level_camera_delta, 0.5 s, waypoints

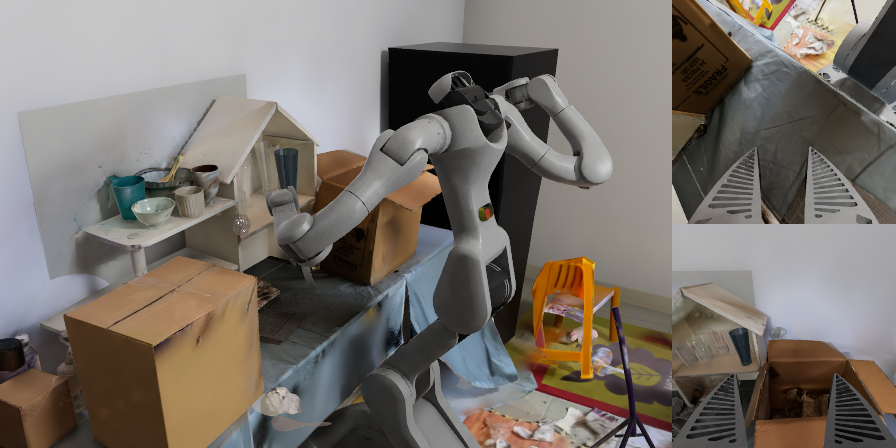R 268 391 2000, -77 37 52, 56 2 83, 118. L -83 834 1794, 19 89 42, 20 38 -90, 63. Camera 956, 0 34 94, 100 0 0

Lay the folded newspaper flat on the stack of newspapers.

L430565495473548539477
